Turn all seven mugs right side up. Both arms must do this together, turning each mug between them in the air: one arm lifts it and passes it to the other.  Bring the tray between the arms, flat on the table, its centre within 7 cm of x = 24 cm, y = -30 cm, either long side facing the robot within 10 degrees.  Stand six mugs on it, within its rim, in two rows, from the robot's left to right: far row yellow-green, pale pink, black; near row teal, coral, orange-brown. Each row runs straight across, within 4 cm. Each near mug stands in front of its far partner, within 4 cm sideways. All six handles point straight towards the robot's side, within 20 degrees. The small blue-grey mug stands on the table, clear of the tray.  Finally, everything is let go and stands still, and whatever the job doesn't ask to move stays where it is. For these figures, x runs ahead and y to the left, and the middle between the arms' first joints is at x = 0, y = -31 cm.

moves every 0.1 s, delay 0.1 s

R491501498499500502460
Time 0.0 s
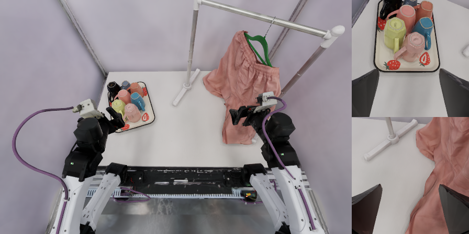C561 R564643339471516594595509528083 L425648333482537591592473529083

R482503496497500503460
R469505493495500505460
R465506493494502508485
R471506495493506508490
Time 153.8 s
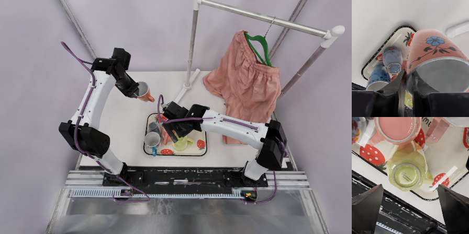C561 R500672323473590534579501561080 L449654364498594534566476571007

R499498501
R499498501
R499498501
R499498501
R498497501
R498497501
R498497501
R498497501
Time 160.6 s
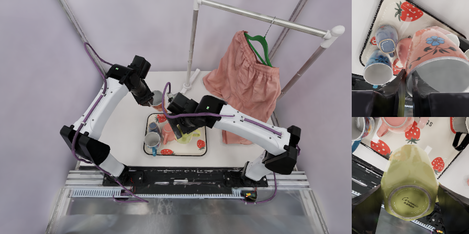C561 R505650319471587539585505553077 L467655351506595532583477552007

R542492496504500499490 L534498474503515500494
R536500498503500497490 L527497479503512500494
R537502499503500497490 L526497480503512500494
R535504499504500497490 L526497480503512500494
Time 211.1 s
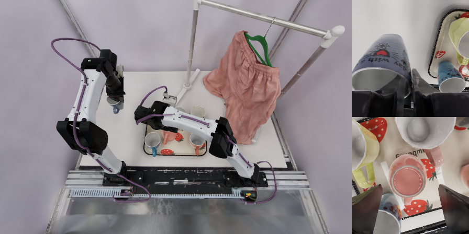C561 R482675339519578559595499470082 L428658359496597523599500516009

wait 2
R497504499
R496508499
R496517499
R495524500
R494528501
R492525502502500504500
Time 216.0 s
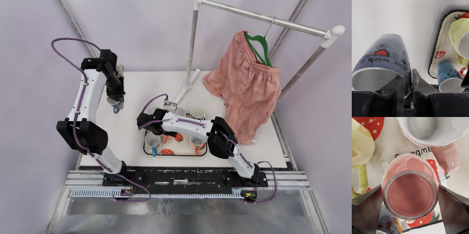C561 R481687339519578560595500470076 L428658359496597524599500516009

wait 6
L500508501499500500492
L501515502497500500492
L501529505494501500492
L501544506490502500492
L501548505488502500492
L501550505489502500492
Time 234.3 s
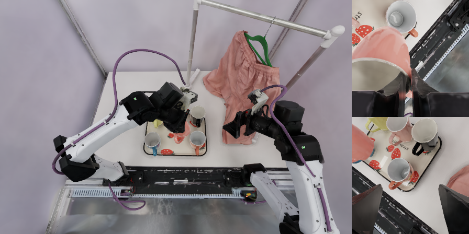C561 R552638319439546564579528555083 L502648316553584516569469435007

R514504501508499482500 L486518498502500523494
R511503500507499485500 L487517498501500520494
R511501500507499486500 L485518498501500520494
R512500501507500487500 L484517498501499520494
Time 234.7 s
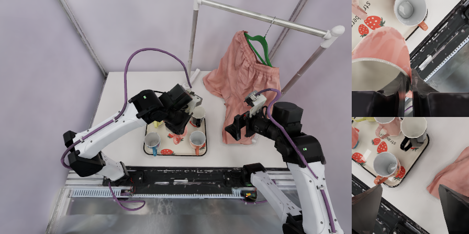C561 R555640319444550566580513558083 L501650316540590517573480434007

R510500501505500490500 L485514498501500516495
R507499501503500493500 L487513498501500513495
R505499501502500496500 L486512498500499510494
R503498501501500497500 L487510499500499509494
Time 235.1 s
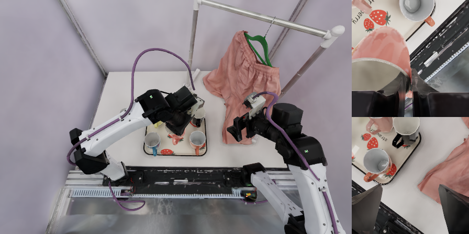C561 R557641319448552568581504559083 L500651315533593518574486434007

R503499501 L488510498500500509495
R502499501 L489510498500500508494
L490509498499500507494
L493508499499500506495
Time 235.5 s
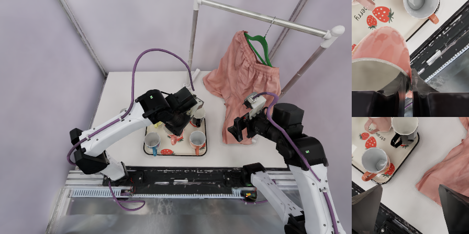C561 R557640319449552568581502559083 L498651315530594519575489434007

L495507500499500504494
L497505500
L499502500
hold
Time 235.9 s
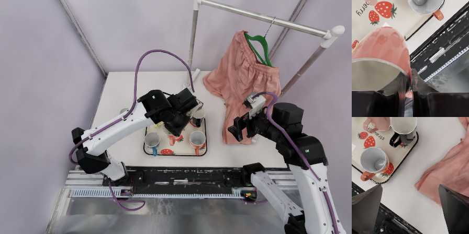C561 R558640319449553568581502559083 L497653315526595518575492435007

hold
hold
hold
hold
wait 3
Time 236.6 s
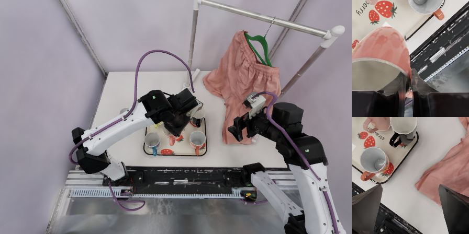C561 R558640319449553568581502559083 L497653315526595518575492435007

hold
L503508501499500502494
L506516502498499505494
L510529504497499508494
L513540505496499510494
L514545505496499511494
L514545505497499508494
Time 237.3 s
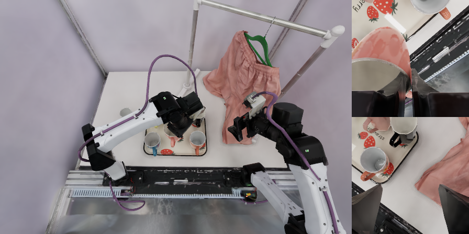C561 R558640319449553568581502559083 L498661316517598514576496435007

L513544505498498506494
L511541505499498504495
L509541504
L508543504
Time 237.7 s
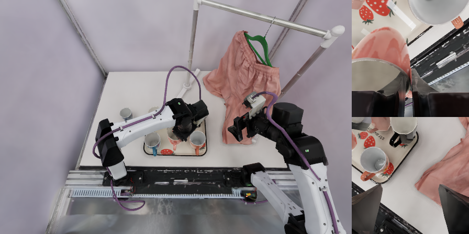C561 R558640319449553568581502559083 L500675316508599509576500435007

L507538503
L508531503502499498494
L509521504503499497494
L509517504502499497495
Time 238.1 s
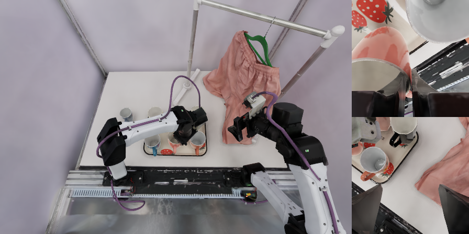C561 R558640319449553568581502559083 L499687316506599509576501435007

L506515503
L505515502
L503512501
L502508501
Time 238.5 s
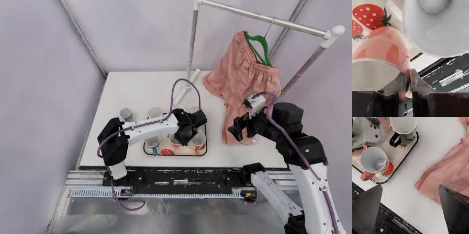C561 R558640319449553568581502559083 L501691317508599510576500435007

L502504501
L502502501
L502502501
L501502500
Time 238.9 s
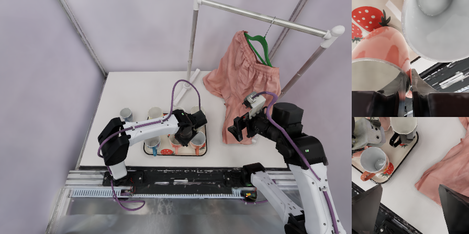C561 R558640319449553568581502559083 L501692317509599510576500435007

L501502500501499501519
L501501500501499501519
L501500500501499500516
hold
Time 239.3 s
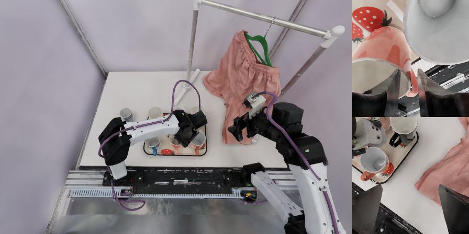C561 R558640319449553568581502559083 L501693317508599511576501436024

hold
hold
hold
L501489499
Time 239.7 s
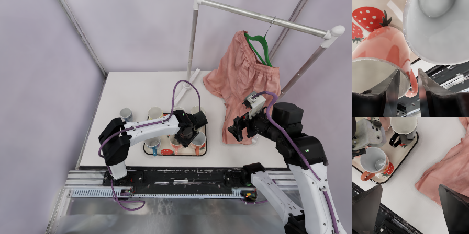C561 R558640319449553568581502559083 L501693317508599511577501436024

L500478500
L497463500
L494452500501499499500
L489457498
L474463499503498498500
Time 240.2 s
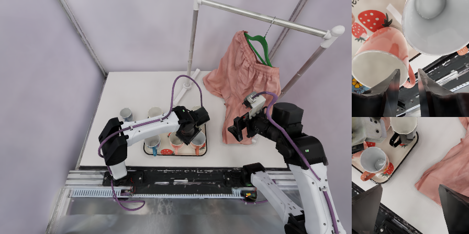C561 R558640319449553568581502559083 L503685318510599513577500436024

L462467501506497496500
L452469503509495495500
L448472506511494494500
L448476510512494494500
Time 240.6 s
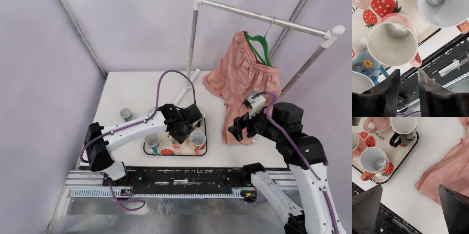C561 R558640319449553568581502559083 L495675317515597518579499438024

L450480511512495494500
L453480512513496493500
L455480513513496493500
L469486511510498495500
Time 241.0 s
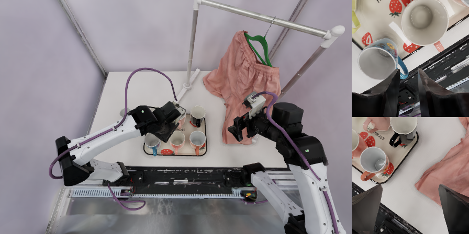C561 R558640319449553568581502559083 L480669319521593530583499445024

L469486511510498496500
L468487510510499496500
L459486511512497495500
L468486509510499496500
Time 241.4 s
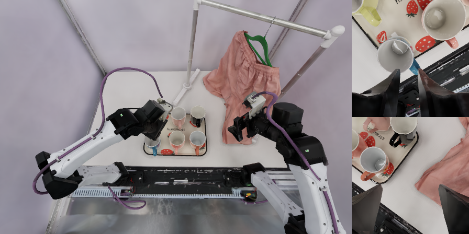C561 R558640319449553568581502559083 L470665321524589539586499449024

L470484508511500495500
L470486508510500495500
L463486509510499494500
L473489506508501495500
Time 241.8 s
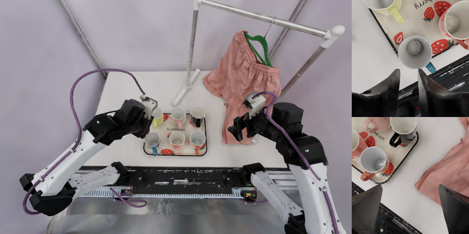C561 R558640319449553568581502559083 L459660323526582551589499455024

L475485505509503494500
L475486505509504495500
L474488506509503495500
L471486506511503494500
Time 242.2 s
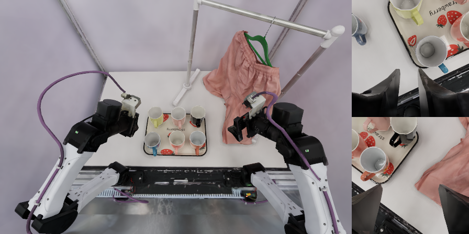C561 R558640319449553568581502559083 L448654325527575560592498461024

L477485504511506494500
L483488504509507494500
L490488504508509495500
L495489502508511495500
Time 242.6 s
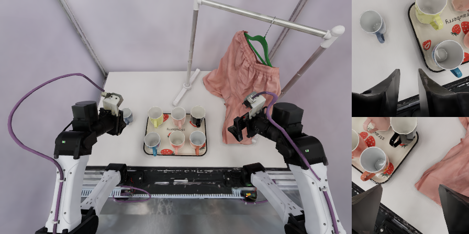C561 R558640319449553568581502559083 L436651327525568568595496469024

L496488502508510496500
L496488501508508496500
L500488500507509497500
L501488500506508497500
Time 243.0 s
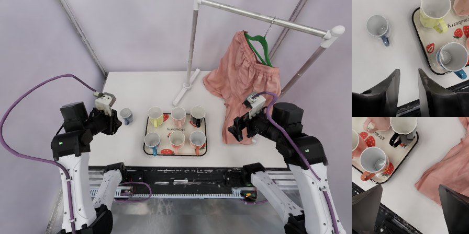C561 R558640319449553568581502559083 L432650328528564571595495468024

L501488501506508497500
L500488502506507497500
L500489502506506497500
L501489501505506498500
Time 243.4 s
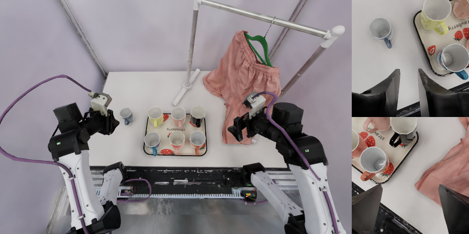C561 R558640319449553568581502559083 L430648328529562573594494467024

L504489501505507498500
L505490501504507498500
L506492501503506498500
L506493500503505499500
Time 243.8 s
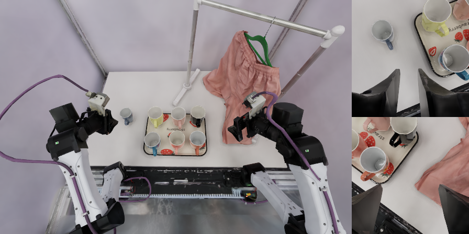C561 R558640319449553568581502559083 L429647329531560574594494466024

L505493500503505499500
L505492500503505499500
L505493500503504499500
L503496501502503499500
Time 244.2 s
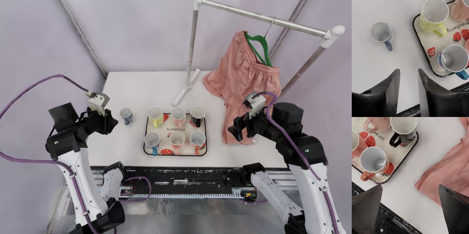C561 R558640319449553568581502559083 L430646329533559574593494463024

L502499500
hold
hold
hold
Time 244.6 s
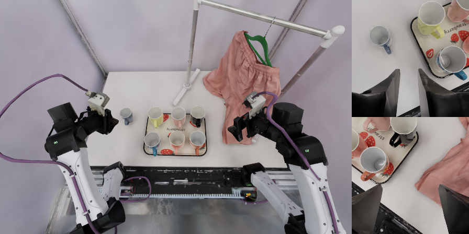C561 R558640319449553568581502559083 L431645329535558574592494461024

hold
L499501500500499500540
L499501500500499500540
L499501500500499500540
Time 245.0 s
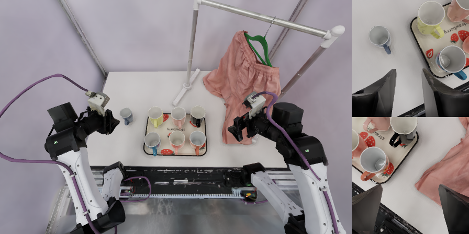C561 R558640319449553568581502559083 L431645329535558574592494461049

L499501500500499500521
L500501500500499500516
L500501500500499500506
hold
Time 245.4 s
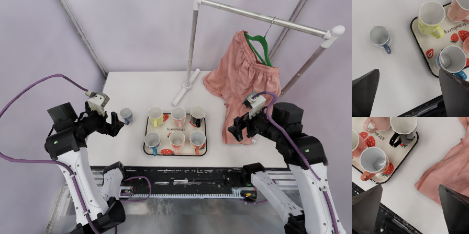C561 R557640319449553568581502559083 L431645329535558574592494461082

hold
hold
hold
L499502501
L498502501
